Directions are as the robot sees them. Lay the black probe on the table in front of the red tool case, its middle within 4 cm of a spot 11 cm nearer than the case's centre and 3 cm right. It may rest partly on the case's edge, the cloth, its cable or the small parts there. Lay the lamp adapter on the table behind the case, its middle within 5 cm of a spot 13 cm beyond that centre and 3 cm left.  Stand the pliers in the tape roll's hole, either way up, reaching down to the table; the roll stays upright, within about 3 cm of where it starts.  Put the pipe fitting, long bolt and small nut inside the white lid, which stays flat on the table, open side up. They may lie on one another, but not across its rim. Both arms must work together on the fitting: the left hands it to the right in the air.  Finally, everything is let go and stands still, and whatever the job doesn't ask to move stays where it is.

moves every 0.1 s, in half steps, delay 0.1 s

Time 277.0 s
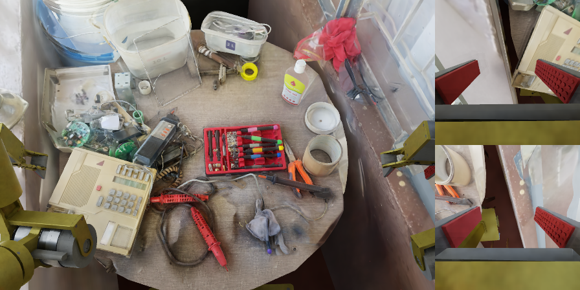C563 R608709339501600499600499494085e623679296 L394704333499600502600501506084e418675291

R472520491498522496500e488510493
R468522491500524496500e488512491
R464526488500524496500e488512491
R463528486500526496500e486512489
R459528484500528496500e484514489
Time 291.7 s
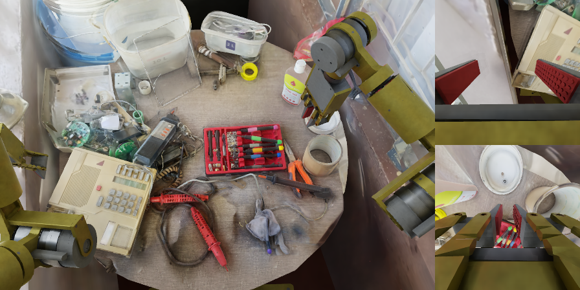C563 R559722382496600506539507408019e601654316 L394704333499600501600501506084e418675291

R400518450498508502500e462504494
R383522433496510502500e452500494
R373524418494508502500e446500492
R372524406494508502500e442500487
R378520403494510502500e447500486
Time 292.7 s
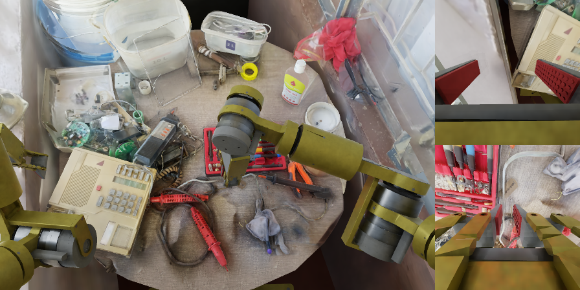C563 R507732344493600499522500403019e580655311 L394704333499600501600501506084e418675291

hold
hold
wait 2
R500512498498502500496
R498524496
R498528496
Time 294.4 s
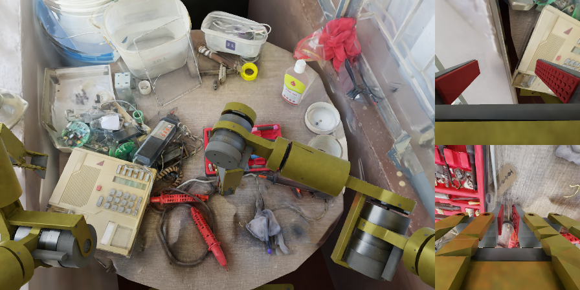C563 R505741342493600498522500402011e576662305 L394704333499600501600501506084e418675291

R500500500500498500494
R502496500
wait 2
R510496500
R522492503
R528494503
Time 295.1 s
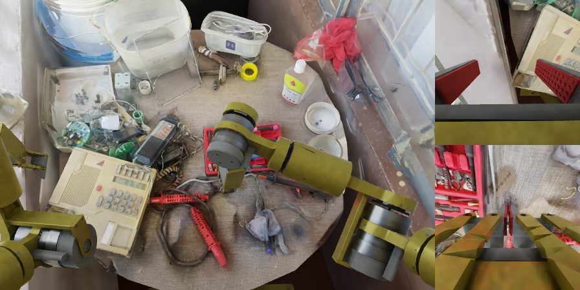C563 R507741342493600498523500403003e577662305 L394704333499600501600501506084e418675291

R528498503
R528498503
R518498501
R514472505
R514444509
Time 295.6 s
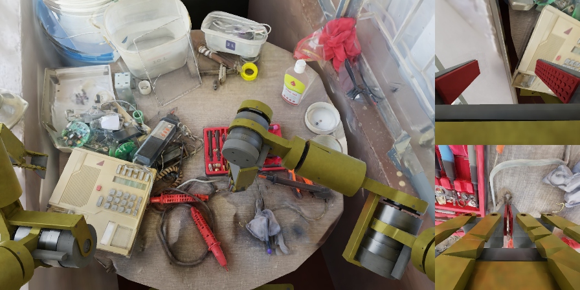C563 R513739342493600498523500403003e583664306 L394704333499600501600501506084e418675291

R531436527506504500498
R550436544510508502498
R546450540508506502498
R533466527506504500498
R517482515
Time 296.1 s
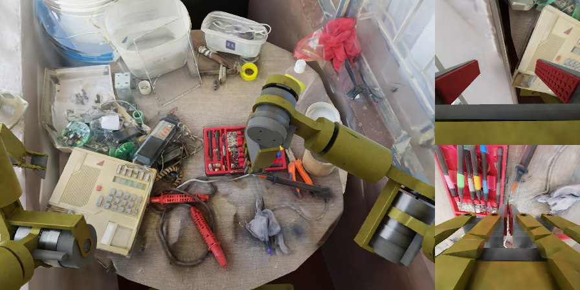C563 R522724350492600503519505402003e590662310 L394704333499600501600501506084e418675291

R506494504
hold
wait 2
R511506513e508496504
R544520546e529490513
R588530584498500498498e553478520
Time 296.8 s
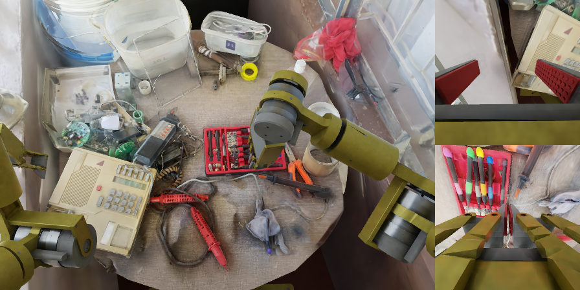C563 R526724353492600504519506402003e594660312 L394704333499600501600501506084e418675291

R629532614500504496498e573468527
R654526631504506498498e585460526
R670516634506508500498e589458520
R667502617508510502498e583458514
R642494592508508502498e570466507
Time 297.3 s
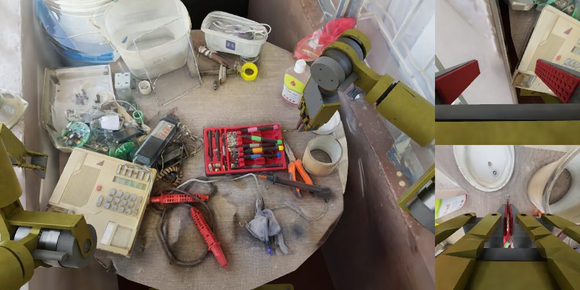C563 R562730385492599507516508402003e612652317 L394704333499600501600501506084e418675291

R594492556506506502498e542478504
R537496520e518492501
R506500504
R500500500
hold
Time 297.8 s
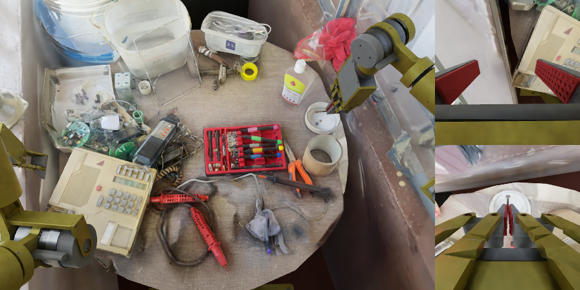C563 R578729395491599511511512401003e621647318 L394704333499600501600501506084e418675291

hold
R498512500
R498524500
R496528498
R496526498
R496524498
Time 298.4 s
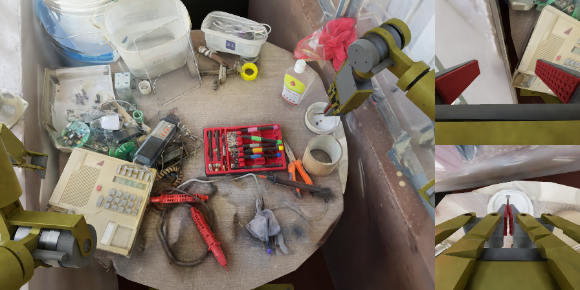C563 R578733395491599511511512401003e620649318 L394704333499600501600501506084e418675291

R498524498
R500522498
R500520500
R498510500500500498514
R500502500500500500508
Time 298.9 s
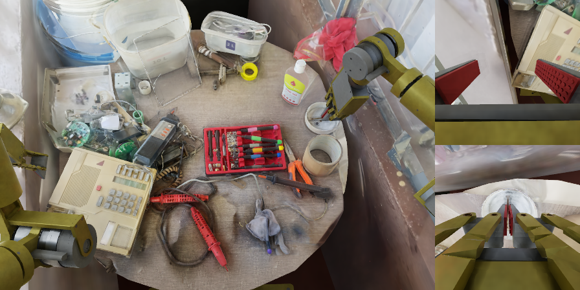C563 R577739395491599511512512401003e619651317 L394704333499600501600501506084e418675291

R500500500500500500506
hold
hold
hold
R498474500
R498448498
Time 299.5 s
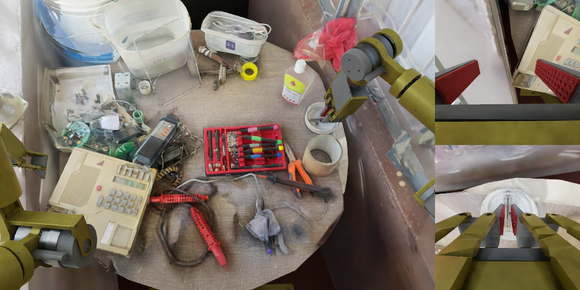C563 R577739395492599511512512401011e618650317 L394704333499600501600501506084e418675291

R482422491500502504516
R471410483498508506516
R465406480496508508528
R463408478496508508519
R471428483498506506520
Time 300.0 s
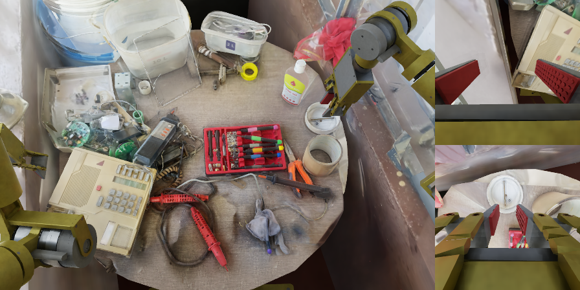C563 R571718390488599508506509401035e620645319 L394704333499600501600501506084e418675291

R478450489500504504511
R488474495500502502507
R496494500
hold
hold
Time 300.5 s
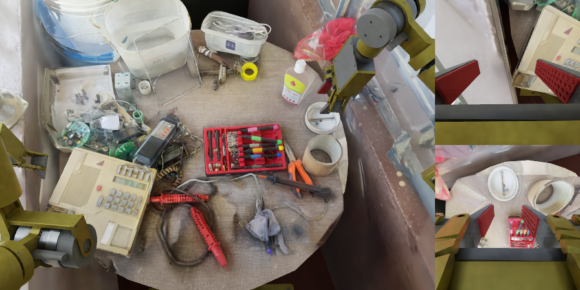C563 R568709388486599508503509400049e620642320 L394704333499600501600501506084e418674292

hold
L502500506500504500500e500498502
L507502524502516498500e498496504
L514504549506532496500e496490510
L523506567508546494500e493486514
L534510582508556492500e489482518
L546512588510562490500e489478520
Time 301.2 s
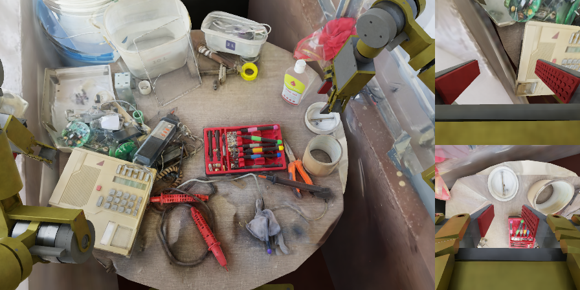C563 R568709388486599508503509400049e620642320 L399706345503600506597498476084e417672293

L558512593513566489500e489476520
L568512587515566485500e487476521
L575508581517564483500e487474519
L579506574517560483500e487474519
L577502563517552483500e489474520
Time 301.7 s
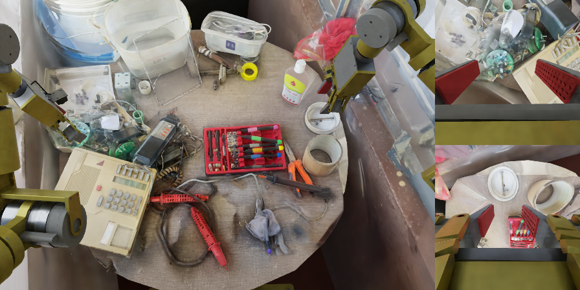C563 R568709388486599508503509400049e620642320 L417709369522597512563495423084e414666298

L568500551515544483500e491476516
L558498541513536485500e491480514
L543496530511524488500e494486510
L523496515506512492500e498494504
L508498504e498498500
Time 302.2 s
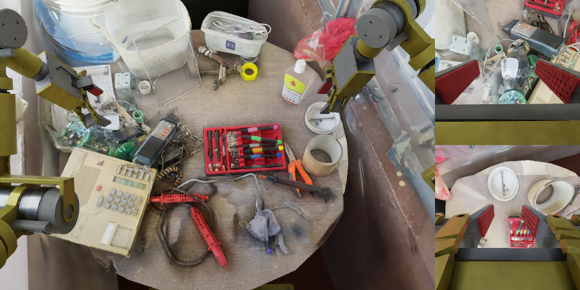C563 R568709388486599508503509400049e620642320 L433709380540591514533500406084e412661302

hold
hold
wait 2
L500512498500502500484
L498524494500504500484
L496526492500506500487
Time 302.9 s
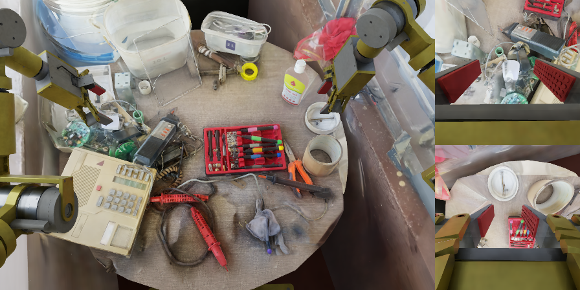C563 R568709388486599508503509400049e620642320 L433710381541590514532500405074e411662302

L496526492e476518491
L498526494500504500495e472518489
L494528492500504502495
L496520494500502502495
L500516496
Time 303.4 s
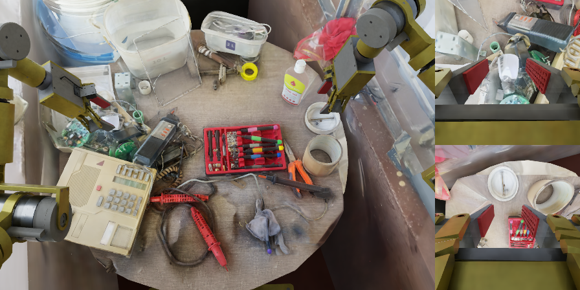C563 R568709388486599508503509400049e620642320 L433716379541590512528500404060e407665300

L500514500
L500514500e480506495
L500512498e476506495
L496510498500502500468
L498504500500502500468
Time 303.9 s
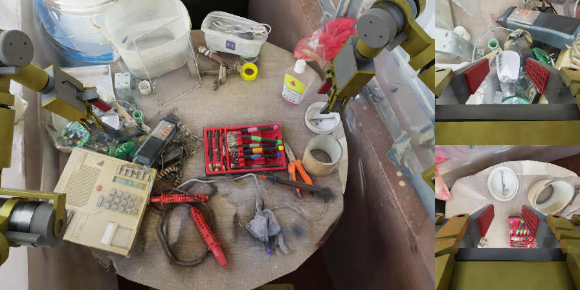C563 R568709388486599508503509400049e620642320 L433720379541590513527501404055e405667298

L500500500500500500477
L500500500500500500492
L500500500500500500492
L500500500500500500491
L504476502
L510452502500498500490
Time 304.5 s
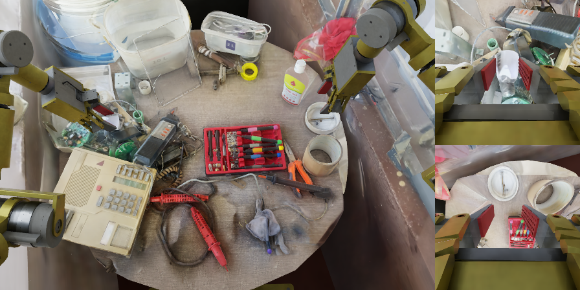C563 R568709388486599508503509400049e620642320 L433720379541590512527500404037e405667298

L535436514504484496490
L561430525506472492490
L571432525506470490490e534504497
L573436523506470490490e528504497
L555454516506480494490
